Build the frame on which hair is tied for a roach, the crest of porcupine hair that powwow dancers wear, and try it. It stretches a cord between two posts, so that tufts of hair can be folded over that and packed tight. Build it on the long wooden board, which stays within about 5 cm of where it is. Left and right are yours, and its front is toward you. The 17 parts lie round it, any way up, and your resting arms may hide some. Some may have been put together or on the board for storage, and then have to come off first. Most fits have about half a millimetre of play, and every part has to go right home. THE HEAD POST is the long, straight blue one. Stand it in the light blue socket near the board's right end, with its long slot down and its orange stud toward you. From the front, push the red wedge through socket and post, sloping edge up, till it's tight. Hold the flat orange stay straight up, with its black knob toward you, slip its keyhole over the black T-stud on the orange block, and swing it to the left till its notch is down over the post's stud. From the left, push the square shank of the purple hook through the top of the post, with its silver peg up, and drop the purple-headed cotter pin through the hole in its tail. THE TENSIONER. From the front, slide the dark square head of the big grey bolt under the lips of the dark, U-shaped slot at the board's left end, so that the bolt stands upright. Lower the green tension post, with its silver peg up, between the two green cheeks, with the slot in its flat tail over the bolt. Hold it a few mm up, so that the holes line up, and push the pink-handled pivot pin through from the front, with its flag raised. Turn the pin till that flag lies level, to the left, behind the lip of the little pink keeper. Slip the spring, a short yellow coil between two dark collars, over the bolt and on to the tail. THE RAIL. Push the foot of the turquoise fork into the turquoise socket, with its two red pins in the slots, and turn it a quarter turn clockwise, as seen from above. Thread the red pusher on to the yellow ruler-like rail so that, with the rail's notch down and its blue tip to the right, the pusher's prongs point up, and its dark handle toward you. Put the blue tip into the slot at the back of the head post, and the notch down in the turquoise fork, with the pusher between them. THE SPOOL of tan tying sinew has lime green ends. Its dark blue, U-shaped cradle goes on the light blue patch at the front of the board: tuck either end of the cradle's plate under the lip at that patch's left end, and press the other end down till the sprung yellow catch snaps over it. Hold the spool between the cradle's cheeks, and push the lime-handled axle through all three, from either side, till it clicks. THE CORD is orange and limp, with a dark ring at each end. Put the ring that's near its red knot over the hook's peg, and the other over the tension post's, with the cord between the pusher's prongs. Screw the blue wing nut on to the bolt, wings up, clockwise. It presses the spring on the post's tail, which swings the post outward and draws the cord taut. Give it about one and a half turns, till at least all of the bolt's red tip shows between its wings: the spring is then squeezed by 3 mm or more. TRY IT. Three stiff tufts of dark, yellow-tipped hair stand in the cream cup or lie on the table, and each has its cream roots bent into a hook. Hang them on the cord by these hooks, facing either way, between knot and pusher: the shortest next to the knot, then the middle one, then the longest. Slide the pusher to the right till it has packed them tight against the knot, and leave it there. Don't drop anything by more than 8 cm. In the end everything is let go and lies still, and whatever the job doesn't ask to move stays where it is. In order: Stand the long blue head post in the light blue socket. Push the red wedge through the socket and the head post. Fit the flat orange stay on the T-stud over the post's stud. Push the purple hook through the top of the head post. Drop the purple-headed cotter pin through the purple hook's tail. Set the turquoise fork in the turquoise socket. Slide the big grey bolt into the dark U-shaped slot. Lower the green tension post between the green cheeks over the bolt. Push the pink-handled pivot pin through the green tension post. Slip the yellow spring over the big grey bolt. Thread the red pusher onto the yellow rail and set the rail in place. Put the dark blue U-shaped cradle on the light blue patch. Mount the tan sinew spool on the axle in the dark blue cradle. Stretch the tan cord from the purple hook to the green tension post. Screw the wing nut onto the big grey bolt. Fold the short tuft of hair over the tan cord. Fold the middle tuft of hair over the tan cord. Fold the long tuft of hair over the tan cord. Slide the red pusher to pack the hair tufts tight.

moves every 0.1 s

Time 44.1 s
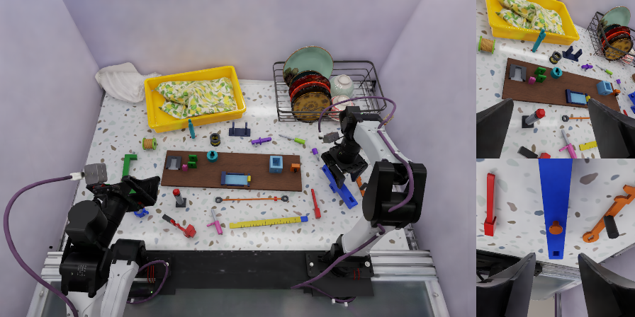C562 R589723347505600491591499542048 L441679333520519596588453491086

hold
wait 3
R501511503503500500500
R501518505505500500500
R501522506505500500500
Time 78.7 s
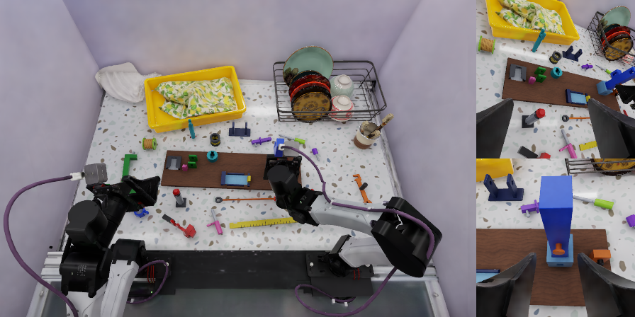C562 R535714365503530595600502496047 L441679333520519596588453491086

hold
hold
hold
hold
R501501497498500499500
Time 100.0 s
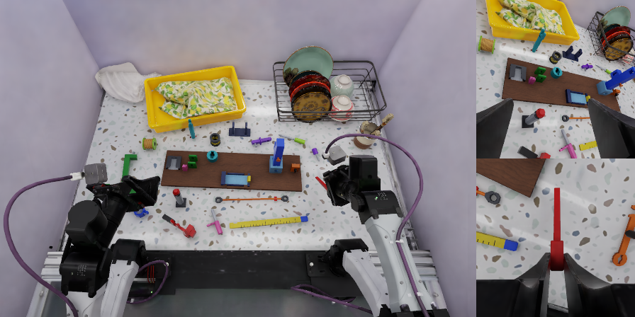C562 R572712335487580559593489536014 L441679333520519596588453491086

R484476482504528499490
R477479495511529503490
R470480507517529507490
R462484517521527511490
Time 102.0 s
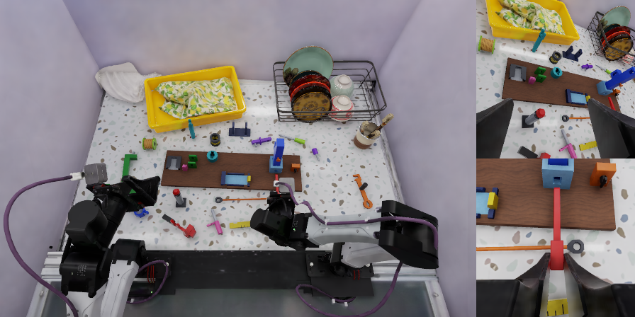C562 R535730339505543590600495497014 L441679333520519596588453491086

R491502511502501507490
R495503509501501505490
R496505508500501504490
R497506507500501503490
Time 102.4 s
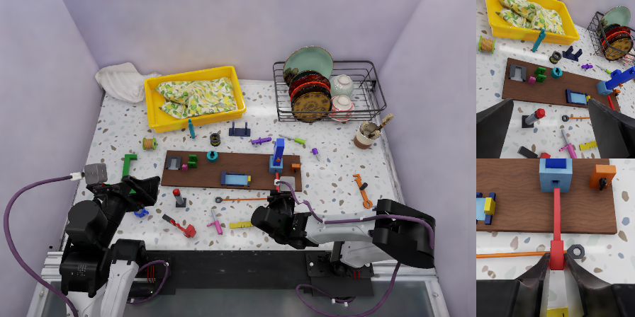C562 R536731340506542591600496496014 L441679333520519596588453491086

R497506506500501503490
R496506505499500503490
R495503504499500504490
R494501504500500505490
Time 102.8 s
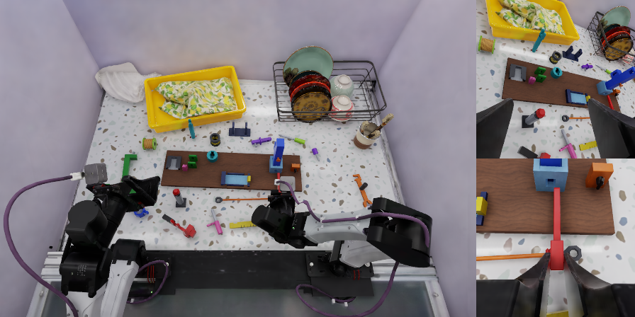C562 R537733341508542590600494495014 L441679333520519596588453491086

R492500503500499505490
R492500503500499505490
R492500503499499505490
R492500503499499505490
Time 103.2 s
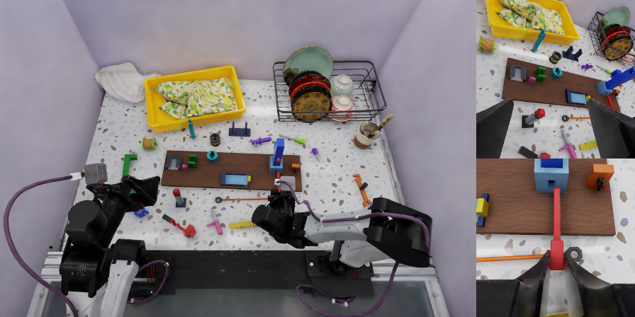C562 R537732342507542591600495495014 L441679333520519596588453491086

R493501502499499504490
R494501501499499503490
R496501500
R498501499
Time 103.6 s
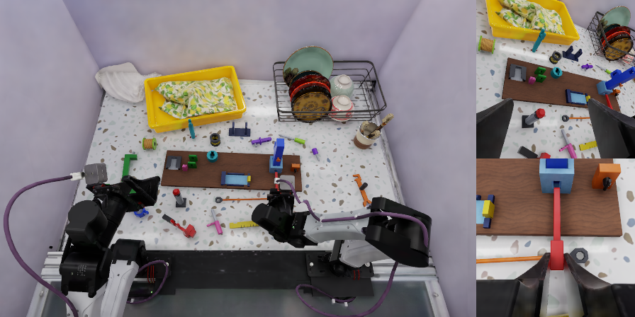C562 R535733342505542590600498495014 L441679333520519596588453491086

hold
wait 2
R500499502
R499499503500501501490
R500499504
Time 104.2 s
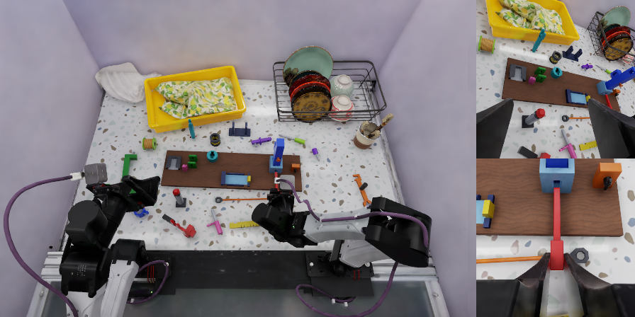C562 R535733342505543590600498495014 L441679333520519596588453491086

R499498505500502501490
R499497504
R498497503
R497496503
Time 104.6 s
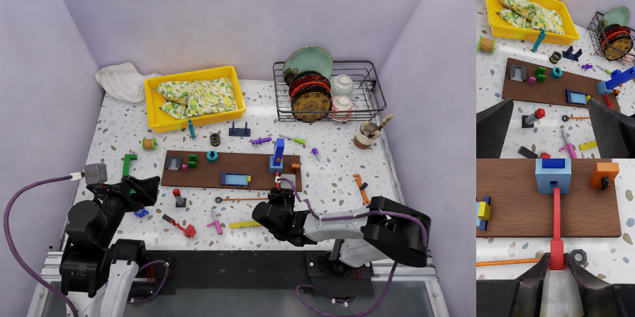C562 R536733343507543590600498494014 L441679333520519596588453491086

R496496502
R496496502
R496496502
R496496502
R498498502
R499499501
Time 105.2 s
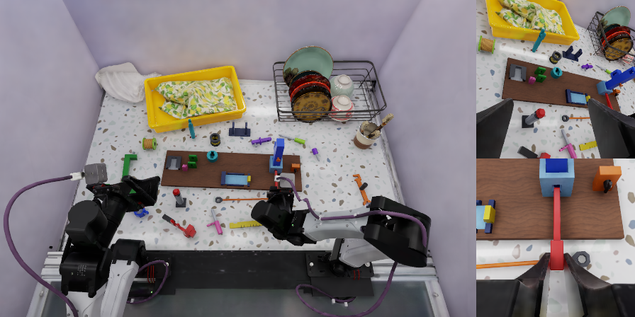C562 R535732344506543590600499494014 L441679333520519596588453491086

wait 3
R500500502
R499499504501499500490
R500500506
R499500506
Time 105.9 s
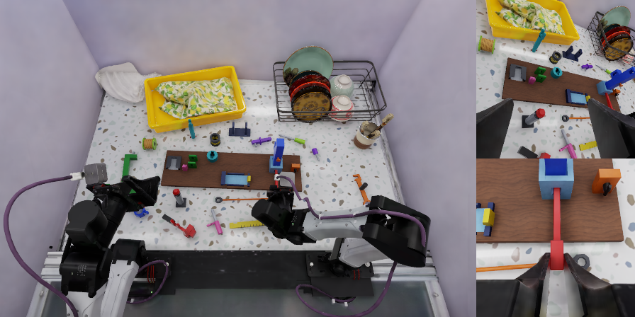C562 R535732345506542590600499493014 L441679333520519596588453491086

R500501504
R501502501
R501502500
R501502499
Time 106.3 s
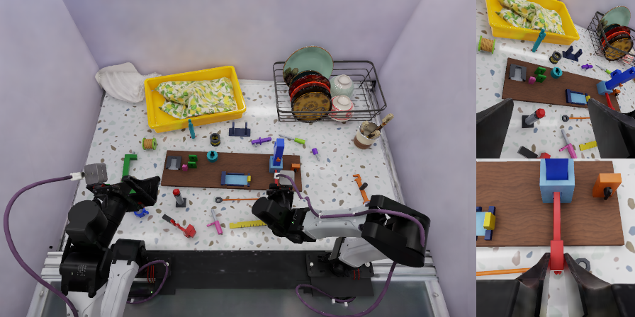C562 R535732346506542590600499494014 L441679333520519596588453491086

R501502499
R501502499
R501502499
hold
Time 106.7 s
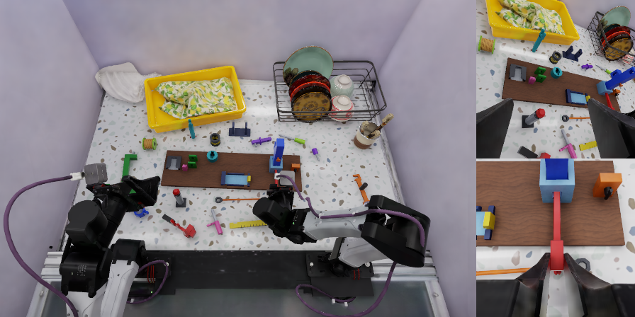C562 R535732346506542591600499494014 L441679333520519596588453491086

hold
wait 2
R499501502499500500490
R498502504497499501490
R497501508497499501490
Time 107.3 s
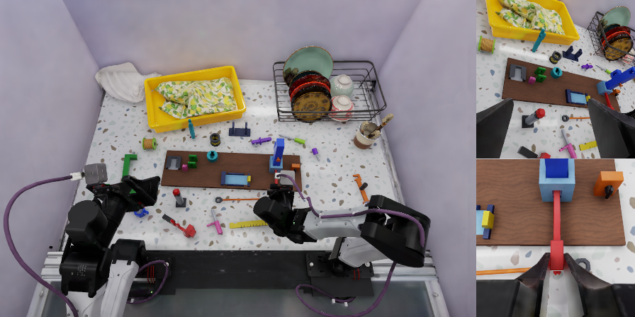C562 R535733346505543590600500495014 L441679333520519596588453491086

R496500511
R496498515
R496499517
R496499518
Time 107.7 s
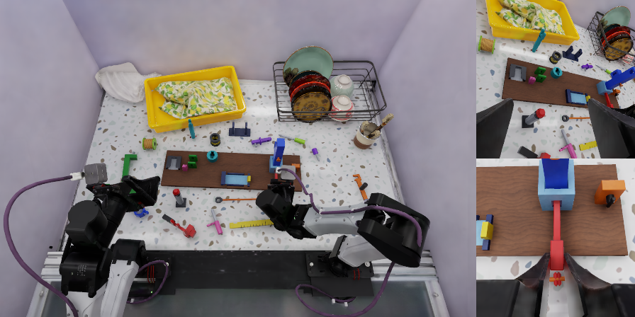C562 R535733350505544590600501494014 L441679333520519596588453491086

R496499518
R497500518
R497500519
R497500519
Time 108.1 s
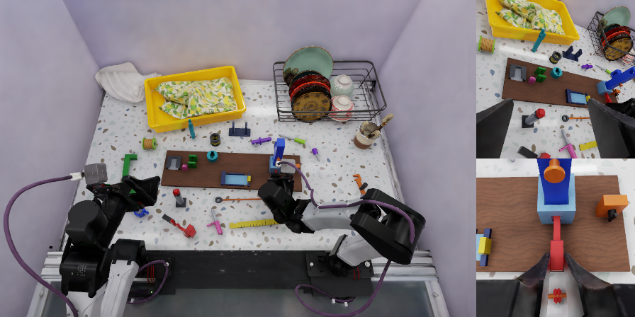C562 R536733355505544590600501494014 L441679333520519596588453491086

R497500517
R497500513
R498500511
R498501510
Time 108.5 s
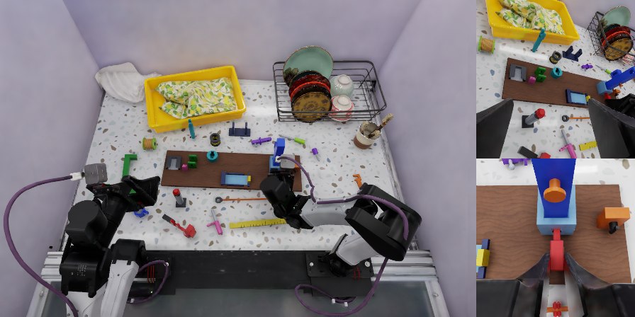C562 R536733359505544590600501495014 L441679333520519596588453491086

R498501509
R498501510
R498501511
R499501512499501500490
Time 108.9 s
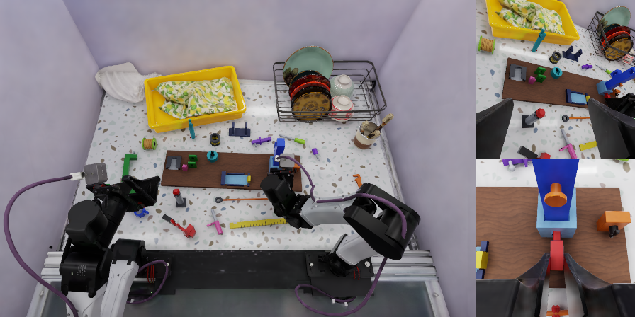C562 R536733360504544590600500496014 L441679333520519596588453491086

R500501513
R500501511
R500501510
R500500509
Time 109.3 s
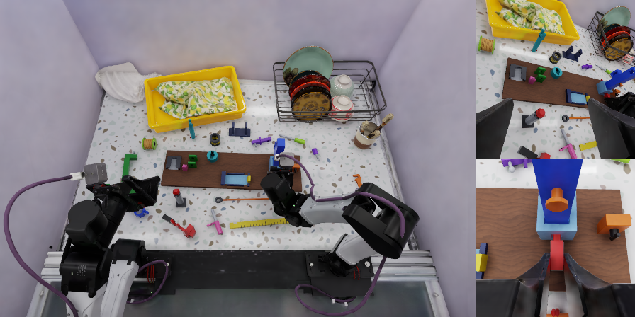C562 R536733360504544590600499496014 L441679333520519596588453491086

R499500509
R499500509
R499500509
R499500509
R500501509
R500500509
R499501509
R499500509
R500500509
R500500509
R500500505
R501500500500500500490
R501500500500500500524
R501500500500500500524
R501500501500501500522
hold
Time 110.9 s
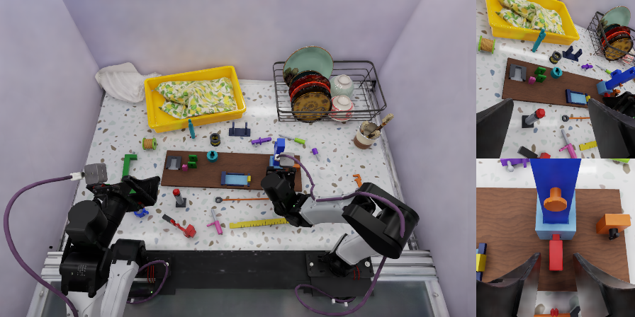C562 R536733360504544589600499496036 L441679333520519596588453491086

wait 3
R505500491499502499500
R508499483498503497500
R510499480497504497500
R502489474500502499500
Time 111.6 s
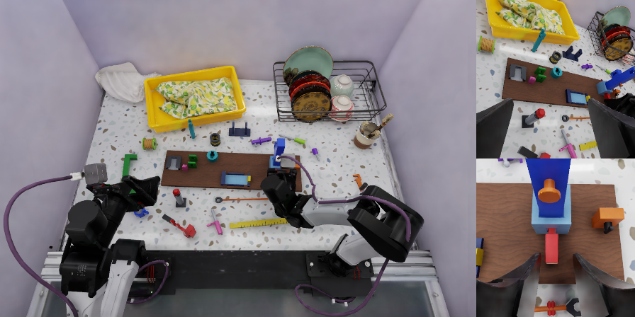C562 R537733358506546589600498495036 L441679333520519596588453491086

R495481469502499502500
R495484474
R501490484
R508500493500504498500
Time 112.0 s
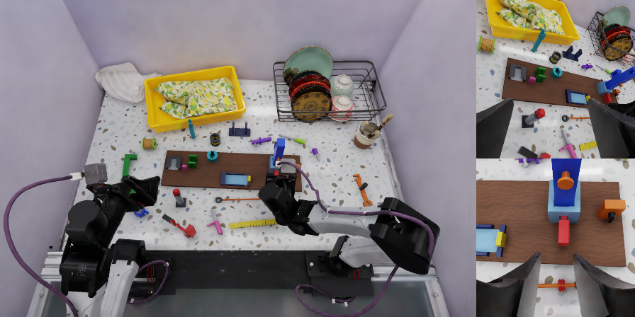C562 R534727352501543590600502498036 L441679333520519596588453491086

R509506495499503497500
R506504496499503497500
R505503496
R504502497
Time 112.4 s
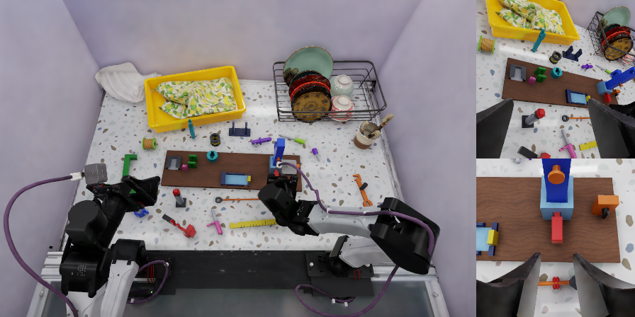C562 R536728351504544590600500496036 L441679333520519596588453491086

R501501498
hold
hold
R498499500
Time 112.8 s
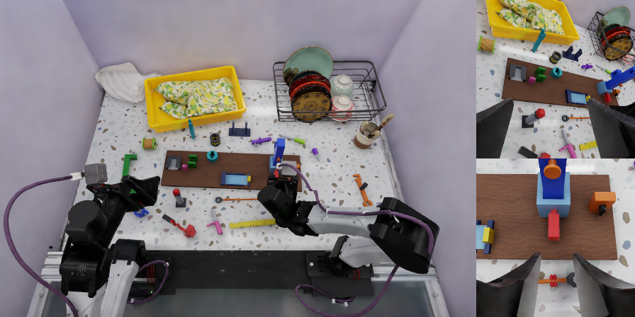C562 R536729350505545589600498495036 L441679333520519596588453491086

R498498501
R498498501
R498498501
R498498501
R498498501
R498498501
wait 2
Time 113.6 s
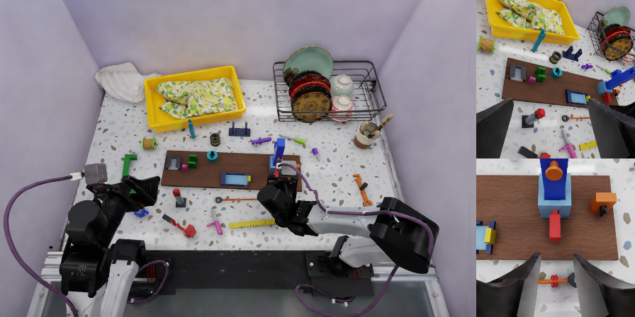C562 R536728351505544589600499495036 L441679333520519596588453491086

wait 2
R504502494494498497500
R507504488488497493500
R509499484484495491500
R510495481482495491500
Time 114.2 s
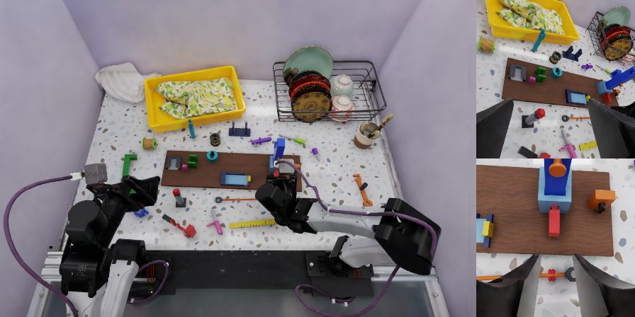C562 R536727349505550586600493498036 L441679333520519596588453491086

R516490477479495491500
R522489473477496489500
R533485469475497487500
R542481466473498486500
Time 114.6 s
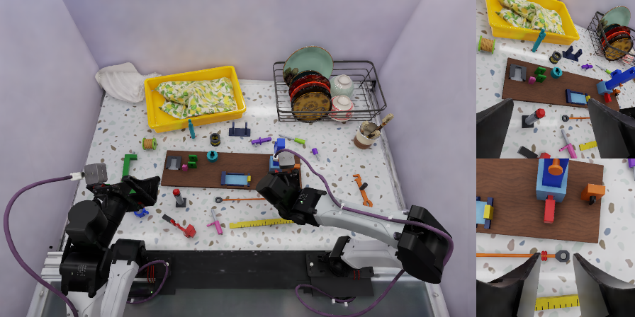C562 R539720344506563577599487504036 L441679333520519596588453491086

R552477463473499484500
R559473462472500483500
R563472464473499481500
R565472467473499480500
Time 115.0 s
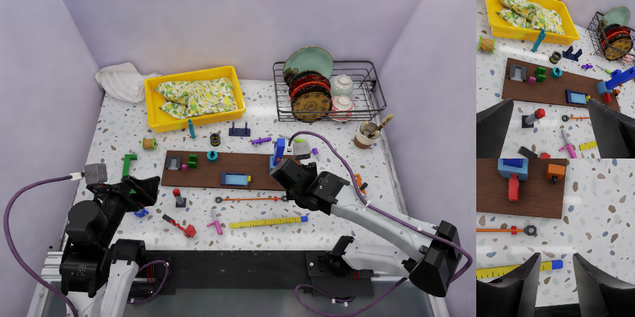C562 R550709339514574566598479504036 L441679333520519596588453491086

R563476475474499480500
R559479481474498481500
R553485491474496482500
R546491499473494484500
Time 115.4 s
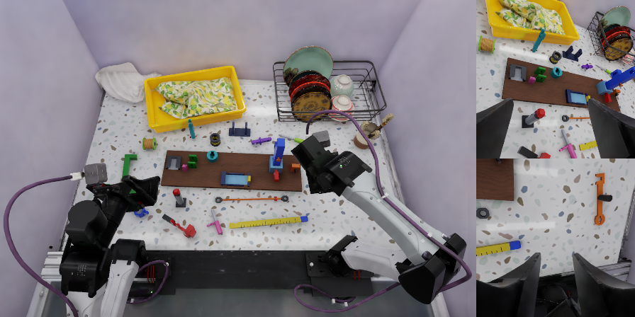C562 R569699337530582548593463504036 L441679333520519596588453491086

R541499508471492487500
R537504514471491490500
R535510518471489495500
R532515520472488499500
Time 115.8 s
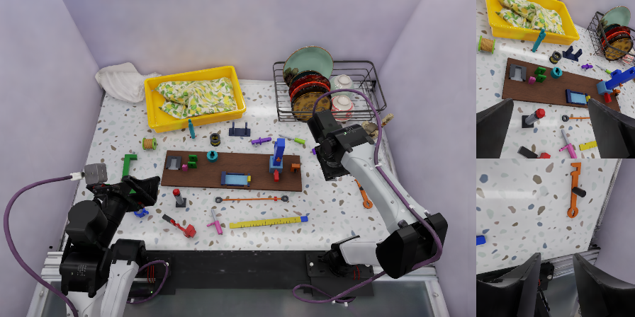C562 R581700344539588527589456515036 L441679333520519596588453491086

R523513513478489502500
R521517513480489505500
R521520514481489508500
R518519514483490509500
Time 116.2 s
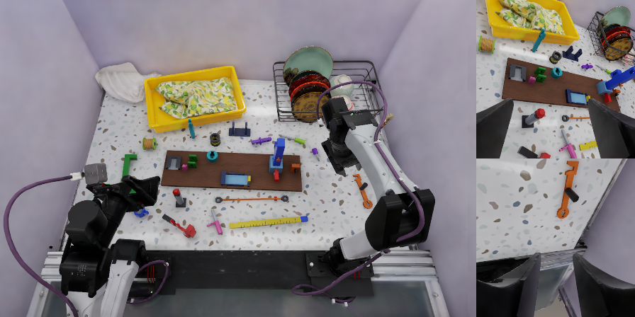C562 R589704349536592512588462529036 L441679333520519596588453491086

R522525514483491511500
R521528513484490513500
R518525511486491513500
R521528509487491514500
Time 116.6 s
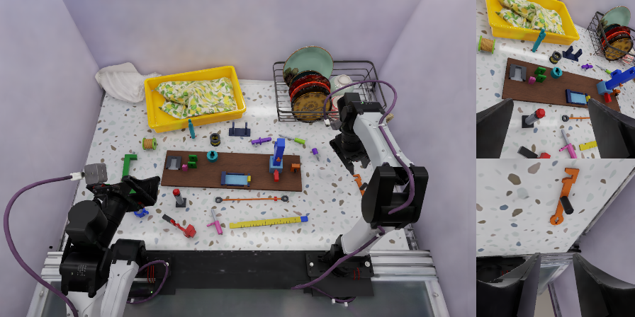C562 R597712354528596499589474537036 L441679333520519596588453491086

R519529506488491515500
R519528504489491515500
R517526500490494514500
R512522496492496512500
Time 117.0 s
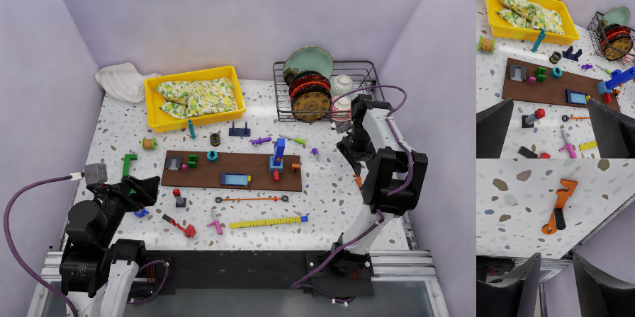C562 R604719356520598491589485543036 L441679333520519596588453491086

R508517494493497511500
R506514494495498509500
R505512494495499508500
R504511494496500508500
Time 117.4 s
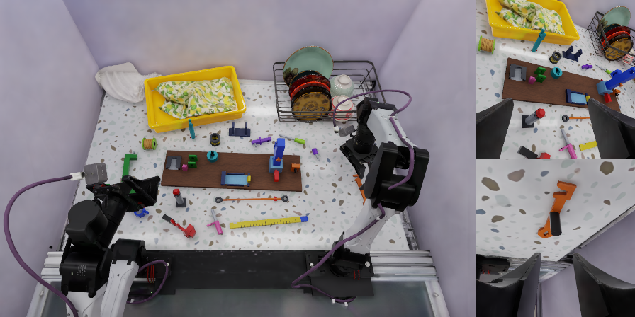C562 R608723355516598486589492545036 L441679333520519596588453491086

R503510493496500507500
R503510493496500507500
R503510493496500507500
R501509493496500507500
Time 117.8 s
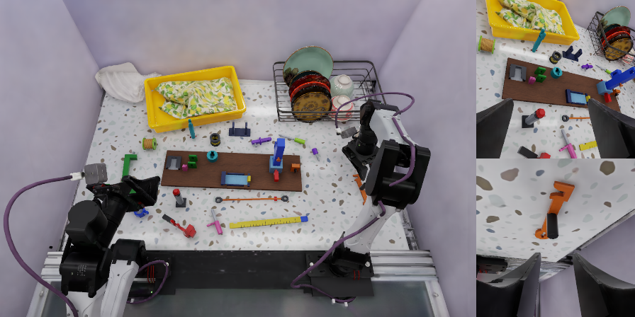C562 R610725354514598484589495544036 L441679333520519596588453491086

R500507494497500506500
R498504495498500506500
R497503495498500506500
R496502495498500506500
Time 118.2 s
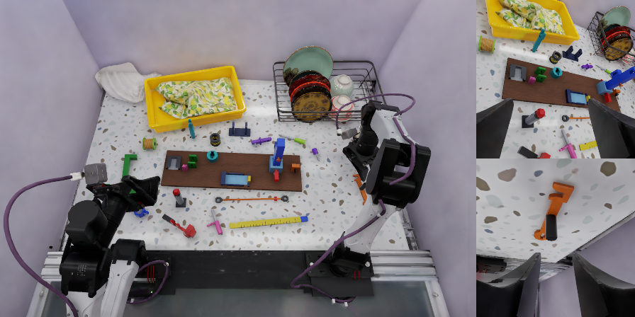C562 R610726354513598483589496545036 L441679333520519596588453491086

R497502495498500505500
R497502494498500505500
R497501495498500503500
R497501495498500502500
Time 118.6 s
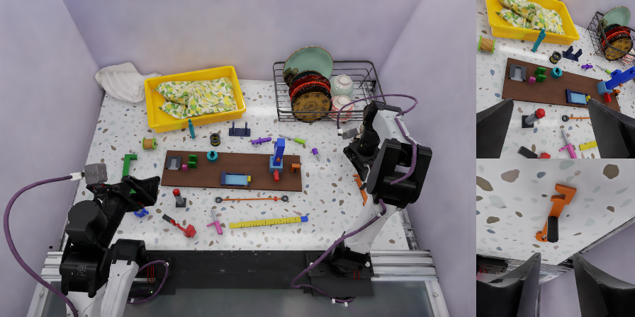C562 R610727354509598483590499544036 L441679333520519596588453491086

R498500495
R498500496
R499501497
R500501498
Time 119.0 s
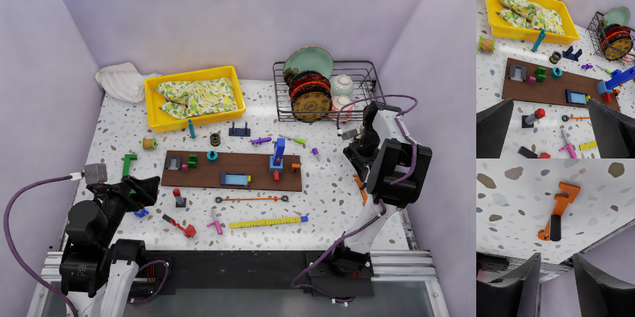C562 R610726353509598482590500544036 L441679333520519596588453491086

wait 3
R502511499
R503519500501500499500
R504521500
R505521503
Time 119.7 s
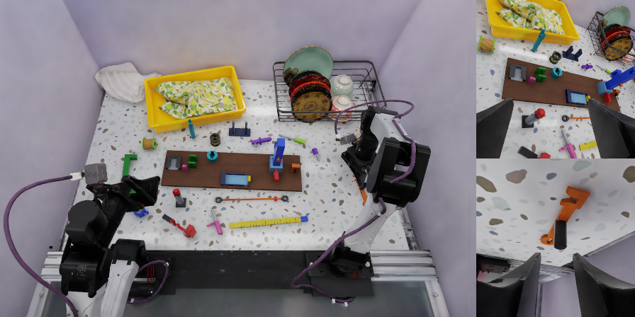C562 R609731351508598479590502544036 L441679333520519596588453491086

R506517505504500498500
R505515505504500498500
R504512504503500499500
R504510503
